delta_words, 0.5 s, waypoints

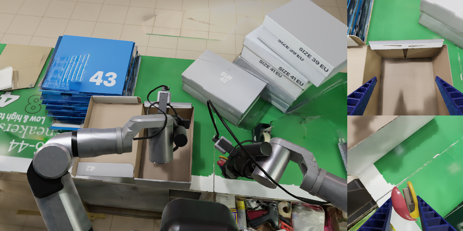R 199 916 330, -31 89 34, 65 -7 76, 41. L -13 858 478, 4 74 67, 100 0 -6, 103. Camera 1030, 1 87 50, 100 -2 0

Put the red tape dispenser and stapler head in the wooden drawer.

R up 4 near 10 cw 1 close 41 L up 1 near 1 tipaway 0 open 1
